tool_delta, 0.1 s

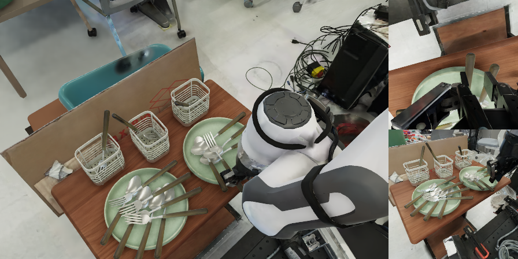R 116 720 335, -6 99 13, -90 1 -44, 27. Camera 822, 0 84 55, 100 0 0

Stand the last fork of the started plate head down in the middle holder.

R504501532500501501499
